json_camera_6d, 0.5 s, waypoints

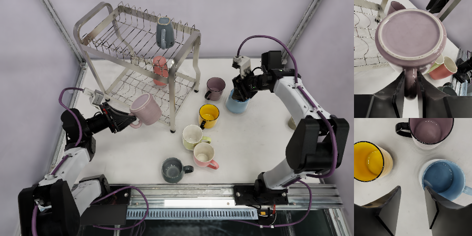R 252 -104 844, -50 -4 87, 71 -60 38, 39. L -171 -6 754, 85 -46 27, 46 37 -81, 16. Camera 848, -2 -50 -87
{"right": {"position": [0.252, -0.104, 0.844], "rotation": [-0.500, -0.803, -0.325, 0.708, -0.595, 0.380], "gripper": 0.039}, "left": {"position": [-0.171, -0.006, 0.754], "rotation": [-0.272, -0.806, -0.526, 0.456, 0.373, -0.808], "gripper": 0.016}}

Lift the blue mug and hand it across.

{"right": {"position": [0.264, -0.108, 0.857], "rotation": [-0.505, -0.826, -0.252, 0.719, -0.564, 0.408], "gripper": 0.040}, "left": {"position": [-0.176, -0.001, 0.771], "rotation": [-0.269, -0.797, -0.540, 0.457, 0.388, -0.800], "gripper": 0.000}}
